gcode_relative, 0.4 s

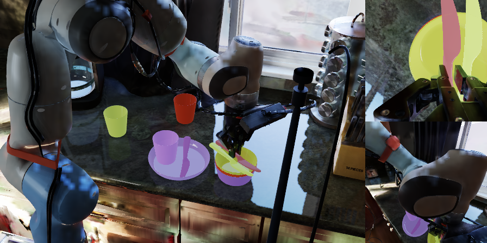R 428 -309 78, -2 1 -100, -79 61 2, 17. Camera -547 -463 889, 77 25 -59, 30 -95 0

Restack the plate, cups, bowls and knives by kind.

G91 G1 X0.2 Y2.0 Z8.7 A0.1 B0.2 C-0.6 S31.7
